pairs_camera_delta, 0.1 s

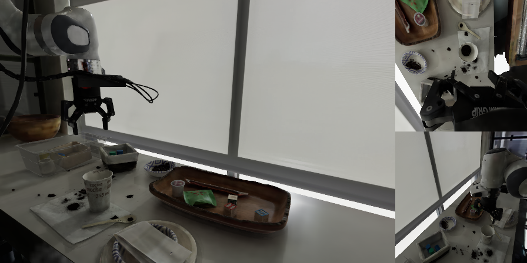R -335 2 688, -2 97 25, -67 17 -72, 88. Camera 419, 3 -97 -23

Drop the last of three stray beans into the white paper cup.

position x=-7 y=+0 z=+0 rotation rx=-0.9 ry=+1.7 rz=+1.4 grip=+1
